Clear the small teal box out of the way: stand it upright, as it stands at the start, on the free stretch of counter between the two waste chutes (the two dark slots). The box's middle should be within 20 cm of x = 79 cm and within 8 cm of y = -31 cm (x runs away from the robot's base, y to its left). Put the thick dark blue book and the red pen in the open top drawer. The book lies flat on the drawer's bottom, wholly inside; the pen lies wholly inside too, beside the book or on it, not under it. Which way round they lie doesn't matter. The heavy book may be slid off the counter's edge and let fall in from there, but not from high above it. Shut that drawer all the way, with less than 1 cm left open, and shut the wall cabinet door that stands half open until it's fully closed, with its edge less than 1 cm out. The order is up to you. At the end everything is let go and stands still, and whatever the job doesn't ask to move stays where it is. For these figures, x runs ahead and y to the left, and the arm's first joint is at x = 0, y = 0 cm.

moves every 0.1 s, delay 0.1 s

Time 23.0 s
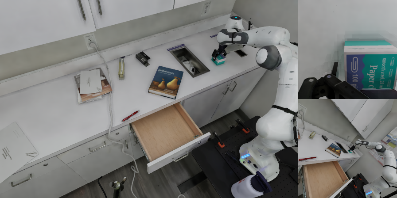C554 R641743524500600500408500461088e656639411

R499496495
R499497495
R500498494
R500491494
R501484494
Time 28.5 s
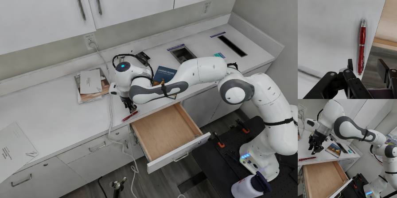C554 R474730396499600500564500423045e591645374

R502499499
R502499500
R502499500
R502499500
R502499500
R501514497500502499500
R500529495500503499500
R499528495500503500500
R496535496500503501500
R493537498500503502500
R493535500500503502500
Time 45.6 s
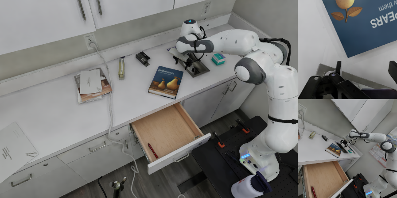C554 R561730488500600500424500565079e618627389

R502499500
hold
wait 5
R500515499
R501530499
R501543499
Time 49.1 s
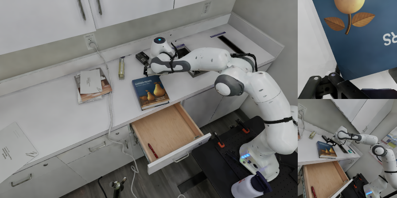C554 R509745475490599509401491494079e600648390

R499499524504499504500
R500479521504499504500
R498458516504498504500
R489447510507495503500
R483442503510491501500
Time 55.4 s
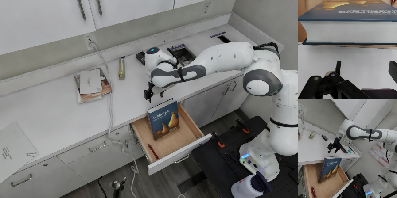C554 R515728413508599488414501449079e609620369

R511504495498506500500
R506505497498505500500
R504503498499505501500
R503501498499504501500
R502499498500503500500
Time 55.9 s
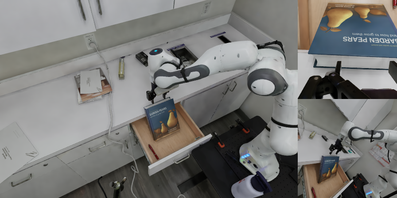C554 R519729411507599486412500452079e612617368

R501498498
R500498498
R499499498
hold
hold
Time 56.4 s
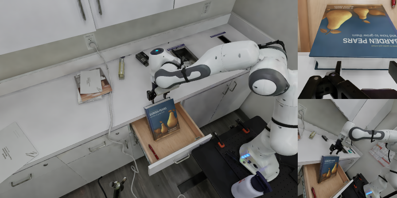C554 R519729410507599486411500454079e612617367

hold
hold
hold
R500501501500504500500
R500501500501509500500
R500501500502519499500
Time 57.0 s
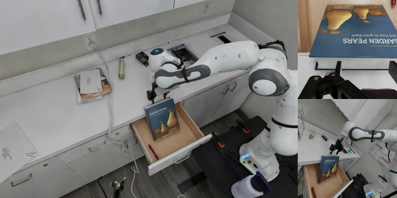C554 R519729411507599486410500455079e612617367

R499500499503527499500
R500499497504536499500
R500499497505541499500
R501499496505545499500
R502499496505548499500
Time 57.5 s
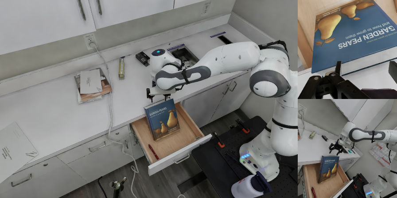C554 R518729411504599489400504499079e612615365

R502499496505547500506
R502500496505546500506
R502500496505545499505
R502501496505544499500
R502502496505543499500
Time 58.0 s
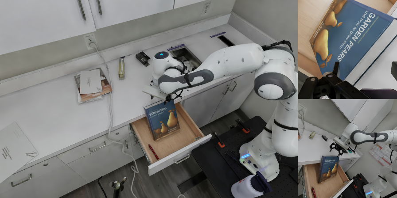C554 R518730410500600494414504551085e613613361

R502503497505542499500
R502512498504536499500
R502521499504531499500
R502535500503520499500
R500547502502511500500
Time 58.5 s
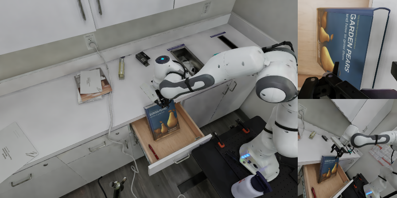C554 R519734408500600498450501587085e612613358

R498547503502504500500
R496543503
R495529502
R494516501
R493507500
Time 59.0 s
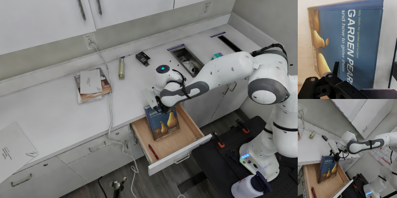C554 R520746409500600500454500589085e608616359

R493503500
R493503500
R494503500
R495503501
R496503501
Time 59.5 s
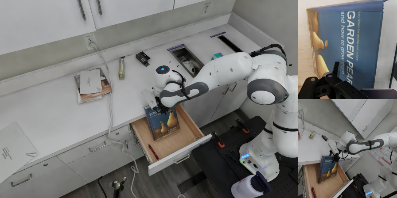C554 R520747409500600500454500589085e608617359

R497503501
R498502500
hold
hold
hold
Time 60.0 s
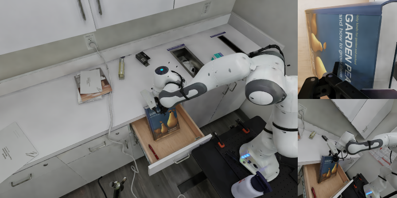C554 R519748409500600500454500589085e607618359

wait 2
R503498495
R506497490
R509493484499500499500
R513489480498500499500
R519482472496501497500
R525475466494501496500
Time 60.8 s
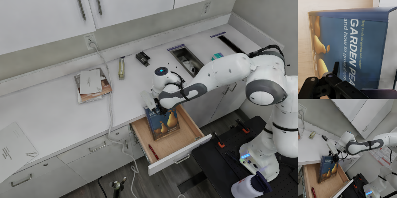C554 R518747406500600499453500588085e608617359

R530471457491501495490
R533471451490500494490
R531476457492500494493
R531484457492499494486
R529489461493500494486
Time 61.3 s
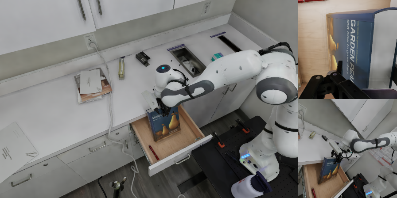C554 R523739397503600492454508588074e613612357

R528492463493500494488
R527494466493500495500
R523494474495500496500
R520494481496500496460
R518494487497500497460
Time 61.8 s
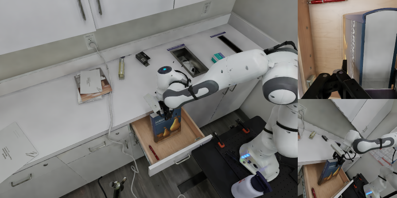C554 R527739389506599486454515588058e616610355

R516494489498500497460
R515495490498500497460
R514495493499499498460
R512496495500499498460
R511496497500500498460
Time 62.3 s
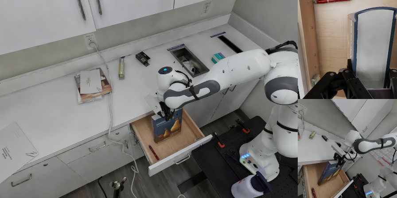C554 R528738387507599485454517587046e617610354

R510497499
R508497501
R506497501
R504497502
R502488500
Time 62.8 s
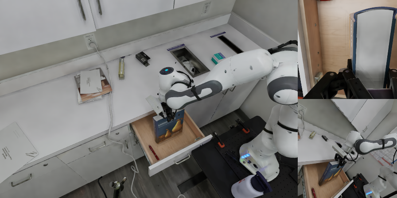C554 R531738385508598484455518587046e618609354

R501480497500500499490
R499480498
R495480499
R490480501501500503490
R486480502502500504490
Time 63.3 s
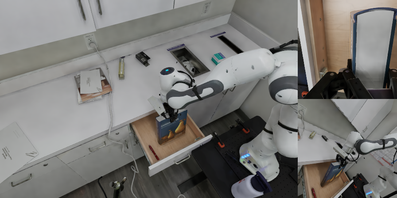C554 R535738384512598482455521587046e620608353

R485480503502499504490
R485481503502500504490
R487485503501500503490
R490491502
R495497502
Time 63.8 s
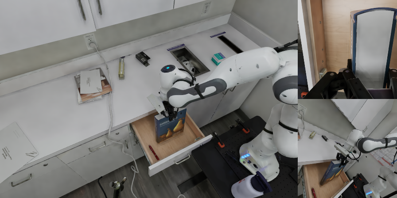C554 R532732385508598484455518587046e621607353

R498502501
R500505500
R500505500
R499505501
R498504501
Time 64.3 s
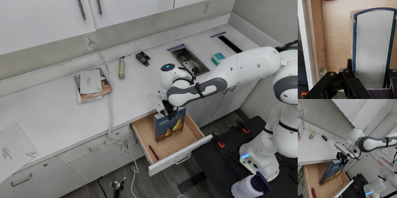C554 R532732385508598484455518587046e622607353

R498503501
R497502501
R497500501
R497500501
hold
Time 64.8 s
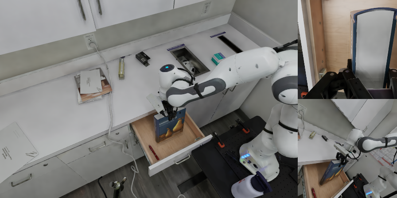C554 R532733385509598484455519587046e621607353

hold
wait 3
R505500493
R509500486
R518500471499500499490
R528499458498500499490
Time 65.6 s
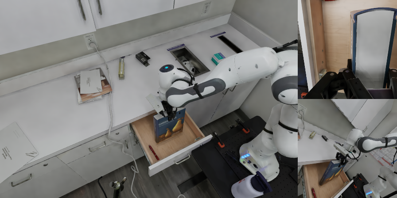C554 R531734383509598483455519587046e622607352

R535497448497500499490
R540495442
R533501455496501500490
R524507469495501501490
R513509488493502500490
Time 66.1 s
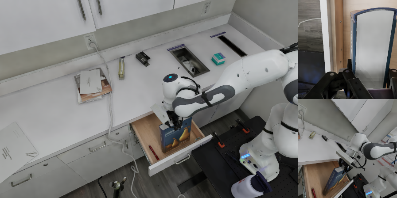C554 R541735367514597480455525586046e625605350

R504508501492502500490
R496508514488501498490
R490509522484500495490
R484512530479500492490
R479515534476499490490
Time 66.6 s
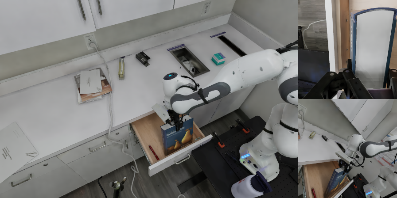C554 R542738370517594471457534584046e622607353

R477519533476499490490
R477522529476499490490
R481520519479499491490
R485516511482499492490
R490510502487499495490
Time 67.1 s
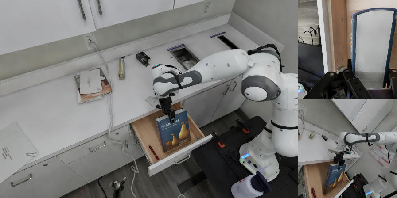C554 R536743384527583451463556574046e606621365

R494506496490499498490
R497503492493499499490
R499502490494500500490
R500502490495500500490
R502502489495500499490
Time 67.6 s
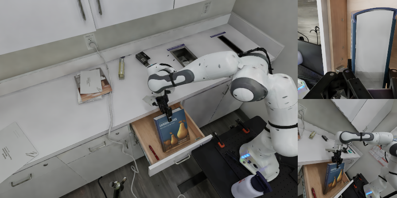C554 R533744386529579447464561571046e601628369

R502502490495500499490
R503502492496500499490
R504502494
R504501497
R504500499
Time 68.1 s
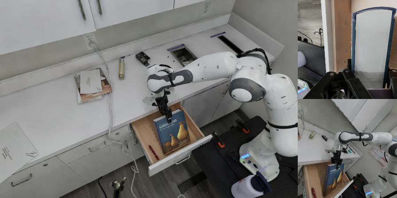C554 R533745383529577443464564568046e600629370

R504499500
R503499501
R503499501
R503499501
R503499501
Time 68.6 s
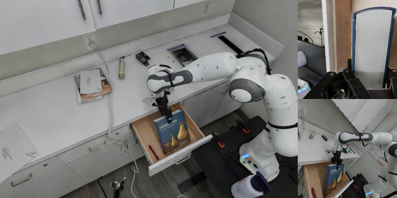C554 R534745383530576443464565568046e600629369

R502499501
R502499500
R502499500
R502499500
R502499500
R502499500
R502499500
R502499500
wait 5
R498499501
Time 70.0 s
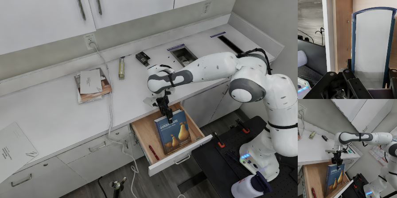C554 R534745383530576442465565567046e600628369

R498499501
R498499501
R498499501500500500517
R498500501500500500517
R498500501500500500517
